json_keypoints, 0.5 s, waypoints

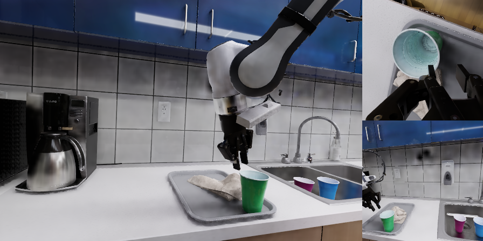R 401 110 167, 11 -33 -94, -30 89 -35, 35. Camera -61 439 311, 96 -28 -4, -27 -96 5
{"arm": {"points": [388.1, 149.8, 279.6, 409.2, 85.8, 176.6, 393.0, 134.3, 157.6]}}

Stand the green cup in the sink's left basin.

{"arm": {"points": [391.7, 126.8, 223.1, 414.5, 61.6, 121.3, 397.8, 109.7, 101.4]}}
